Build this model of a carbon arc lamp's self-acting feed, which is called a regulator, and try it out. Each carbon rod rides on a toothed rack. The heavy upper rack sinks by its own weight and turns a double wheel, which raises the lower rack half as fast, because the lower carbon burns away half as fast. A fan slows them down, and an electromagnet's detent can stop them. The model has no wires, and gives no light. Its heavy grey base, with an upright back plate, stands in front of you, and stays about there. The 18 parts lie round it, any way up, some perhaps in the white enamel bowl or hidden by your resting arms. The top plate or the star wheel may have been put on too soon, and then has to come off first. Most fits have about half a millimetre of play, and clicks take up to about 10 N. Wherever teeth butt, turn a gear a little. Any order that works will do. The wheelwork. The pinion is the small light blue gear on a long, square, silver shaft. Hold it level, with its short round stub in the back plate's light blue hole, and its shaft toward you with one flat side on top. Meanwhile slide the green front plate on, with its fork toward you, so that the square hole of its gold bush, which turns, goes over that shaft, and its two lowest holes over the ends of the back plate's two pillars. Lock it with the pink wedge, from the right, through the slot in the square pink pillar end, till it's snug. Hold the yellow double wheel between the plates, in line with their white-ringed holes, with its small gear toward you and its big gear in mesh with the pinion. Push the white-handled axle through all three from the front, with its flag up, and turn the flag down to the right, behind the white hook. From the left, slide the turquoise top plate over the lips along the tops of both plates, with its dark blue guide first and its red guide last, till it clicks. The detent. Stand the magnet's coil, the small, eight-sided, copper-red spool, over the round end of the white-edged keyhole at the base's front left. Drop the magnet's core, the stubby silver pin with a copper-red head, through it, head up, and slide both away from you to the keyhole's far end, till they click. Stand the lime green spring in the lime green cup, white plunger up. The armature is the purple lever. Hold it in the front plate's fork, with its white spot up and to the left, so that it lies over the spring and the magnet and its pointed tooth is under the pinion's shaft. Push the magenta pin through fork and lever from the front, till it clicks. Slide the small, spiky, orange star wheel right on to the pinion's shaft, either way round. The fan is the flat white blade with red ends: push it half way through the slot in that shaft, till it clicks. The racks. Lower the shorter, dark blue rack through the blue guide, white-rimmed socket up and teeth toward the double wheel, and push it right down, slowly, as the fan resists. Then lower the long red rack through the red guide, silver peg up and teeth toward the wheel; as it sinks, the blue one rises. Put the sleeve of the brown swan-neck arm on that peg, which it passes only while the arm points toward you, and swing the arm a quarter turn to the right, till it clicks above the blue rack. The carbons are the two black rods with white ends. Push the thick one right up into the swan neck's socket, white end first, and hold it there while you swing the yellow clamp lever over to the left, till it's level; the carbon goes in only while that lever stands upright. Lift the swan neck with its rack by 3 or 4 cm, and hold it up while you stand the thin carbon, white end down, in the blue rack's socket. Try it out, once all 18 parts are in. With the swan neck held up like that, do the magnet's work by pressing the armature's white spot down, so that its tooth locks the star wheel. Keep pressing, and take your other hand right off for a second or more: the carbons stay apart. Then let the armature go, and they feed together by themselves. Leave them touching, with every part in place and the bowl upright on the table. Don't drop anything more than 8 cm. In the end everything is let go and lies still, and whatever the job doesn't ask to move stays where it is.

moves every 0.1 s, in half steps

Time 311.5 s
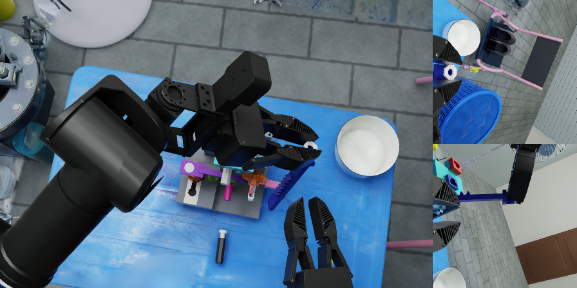C578 R534724276490512599594534506020e601675203 L535705292585551492511468406020e430684238

L439378527527522475490
L429386528531524470490
L421440531531524468490
L421484531532524466490
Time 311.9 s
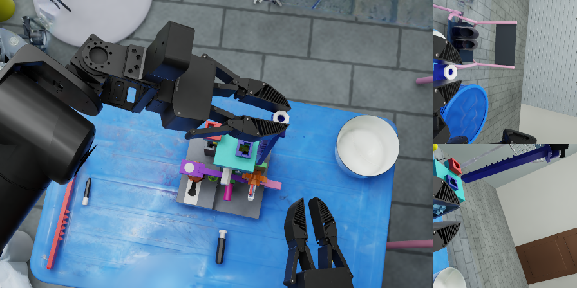C578 R534724276490512599594534506020e601675203 L520681297594531483484494401020e416680239

L444534521516512482490
L473548511503504494490
L494528501
L500514500
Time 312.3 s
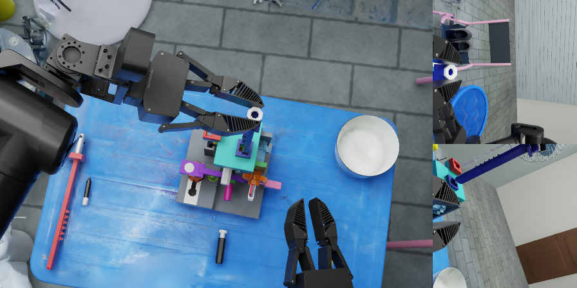C578 R534724275490512599594534506020e601675202 L514687299595526480480500402020e414680237

hold
hold
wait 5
L498502500
L498504500
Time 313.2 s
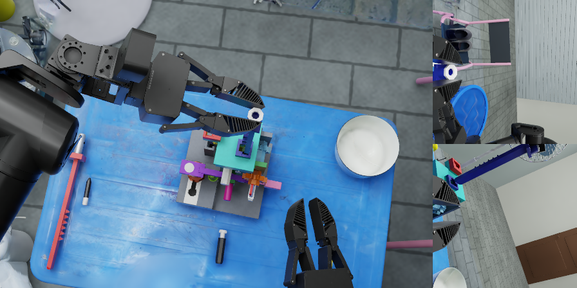C578 R534724275490512599594534506020e601675202 L515687299595526480480500402020e414680236

L498506500
L498506500
L498508500
L500508500
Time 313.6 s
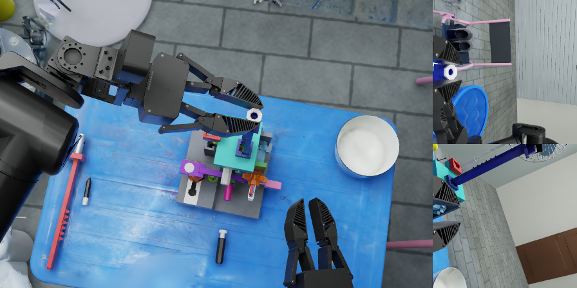C578 R534724275490512599594534506020e601675202 L514689299595526480480500402020e414680236

L500508500
L500508500
L500512500
L500514498
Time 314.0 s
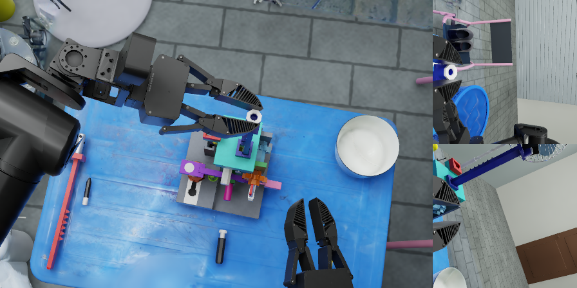C578 R534724275490512599594534506020e601675202 L514690299595526480480500402020e415681236

L500516498
L500516500
L500516500
L500514500
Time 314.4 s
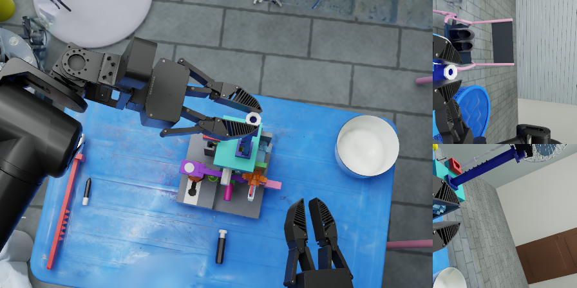C578 R534724275490512599594534506020e601675202 L514694299595526480480500402020e415681235

L500514500
L500514500
L500516498
L500516498
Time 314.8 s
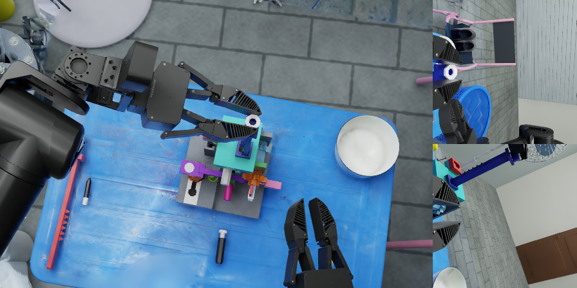C578 R534724275490512599594534506020e601675202 L514696299595526480480500402020e416681235

L500510500
L500510500
L500514500
L500516500
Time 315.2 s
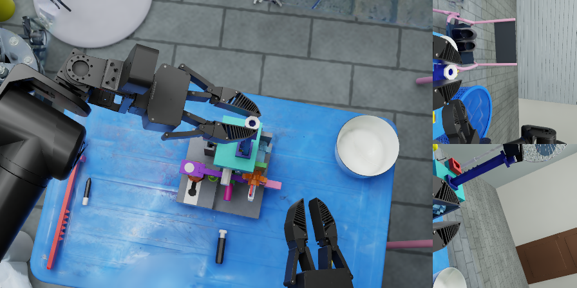C578 R534724275490512599594534506020e601675202 L514699299595526480480500402020e416682235

L500516498
L500514498
L500514500
L500516500
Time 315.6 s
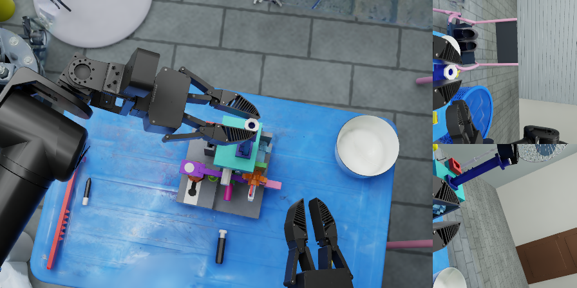C578 R534724275490512599594534506020e601675202 L514701299595526480480500402020e417682234

L500516500
L500516500
L500516500
L500516498
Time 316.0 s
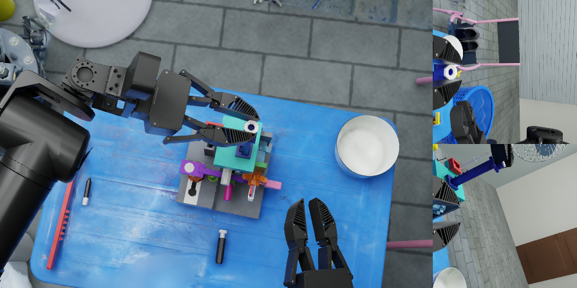C578 R534724275490512599594534506020e601675202 L514705299595526480480500402020e418682234

L500514498
L500514500
L500512500
L500512500
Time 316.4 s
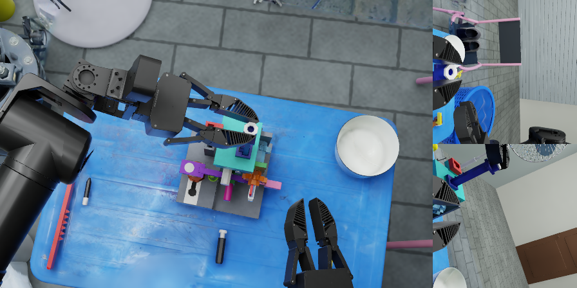C578 R534724275490512599594534506020e601675202 L514707299595526480480500402020e418683234

L500514500
L500516500
L500514500
L500514500
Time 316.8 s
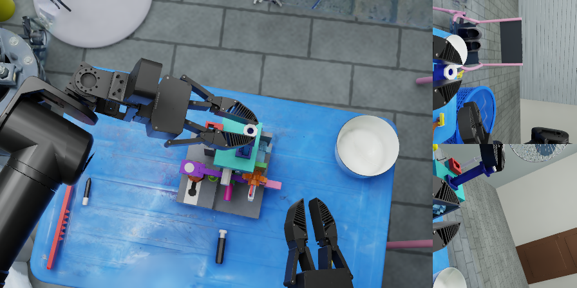C578 R534724275490512599594534506020e601675202 L514710299595526480480500402020e419683234

L500516498
L500516498
L500516500
L500516500
